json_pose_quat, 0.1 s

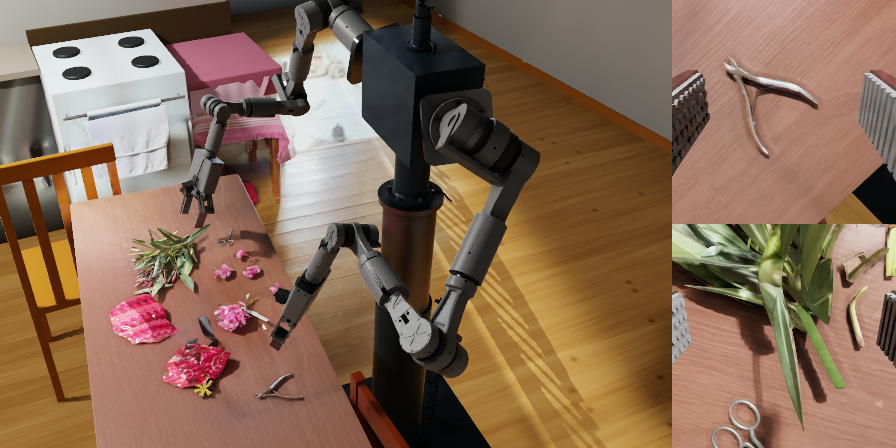R 485 -391 96, 38 10 -92, 27 -96 0, 77. L 400 217 159, 27 -26 -92, -70 -72 0, 65. Base. Camera 713 1366 1261, -29 -77 -56, -94 35 0
{"right": {"position": [0.485, -0.391, 0.096], "rotation": [0.026, -0.970, -0.133, -0.202], "gripper": 0.077}, "left": {"position": [0.400, 0.217, 0.159], "rotation": [0.072, 0.909, -0.370, 0.180], "gripper": 0.065}, "base": [0.000, 0.000, 0.000]}

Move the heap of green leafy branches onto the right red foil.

{"right": {"position": [0.491, -0.393, 0.096], "rotation": [0.023, -0.971, -0.129, -0.202], "gripper": 0.081}, "left": {"position": [0.400, 0.217, 0.158], "gripper": 0.066}, "base": [0.000, 0.000, 0.001]}
